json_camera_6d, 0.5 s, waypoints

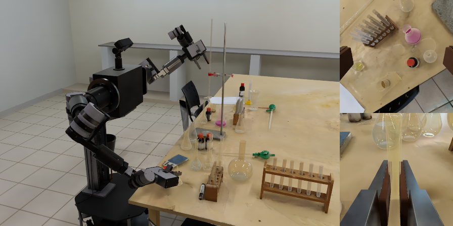R 44 302 1565, 68 0 74, 72 24 -66, 6. L 238 -339 2206, 51 85 12, -77 51 -39, 74. Camera 874, 0 -94 -34
{"right": {"position": [0.044, 0.302, 1.565], "rotation": [0.180, -0.971, -0.159, 0.715, 0.240, -0.656], "gripper": 0.006}, "left": {"position": [0.238, -0.339, 2.206], "rotation": [0.391, -0.111, -0.913, -0.765, 0.512, -0.390], "gripper": 0.074}}

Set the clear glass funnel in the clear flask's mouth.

{"right": {"position": [0.044, 0.281, 1.558], "rotation": [0.173, -0.972, -0.161, 0.721, 0.237, -0.651], "gripper": 0.000}, "left": {"position": [0.238, -0.339, 2.206], "rotation": [0.391, -0.111, -0.913, -0.765, 0.512, -0.390], "gripper": 0.074}}
